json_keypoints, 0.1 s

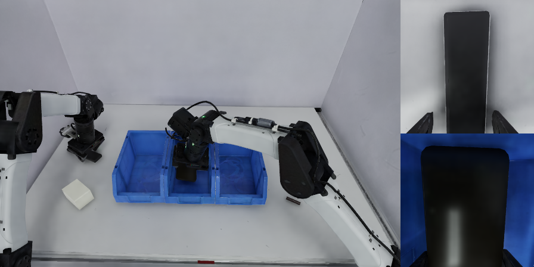R 368 45 55, 27 24 -93, 4 -97 -24, 68. L 454 421 19, 10 25 -96, 91 -41 -2, 62. Camera -179 -6 675, 76 1 -66, 2 -100 0
{"right": {"points": [336.2, 16.0, 166.6, 366.4, 87.6, 65.2, 369.7, 2.4, 44.1]}, "left": {"points": [442.5, 390.5, 134.8, 491.3, 403.9, 18.6, 416.9, 437.2, 19.8]}}

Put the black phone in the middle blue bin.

{"right": {"points": [343.8, 16.0, 142.6, 372.0, 83.0, 39.5, 375.7, 7.5, 20.9]}, "left": {"points": [444.5, 392.4, 132.5, 493.9, 405.6, 16.5, 419.7, 439.3, 17.4]}}
